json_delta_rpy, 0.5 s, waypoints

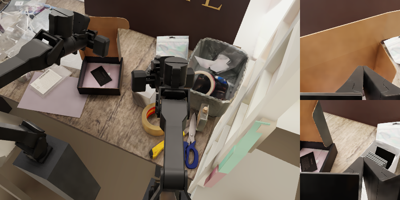R 337 -69 219, 72 53 -45, 53 -84 -14, 0. L 389 179 236, 88 -7 -47, -9 -100 -2, 0. Camera -137 -240 882, 47 19 -86, 38 -92 0

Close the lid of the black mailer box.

{"right": {"position": {"x": 0.1, "y": 0.1, "z": -0.2}, "rotation": {"roll": 0.0, "pitch": 0.1, "yaw": 0.0}}, "left": {"position": {"x": 15.2, "y": 22.9, "z": 39.8}, "rotation": {"roll": -0.4, "pitch": 9.7, "yaw": 0.8}}}
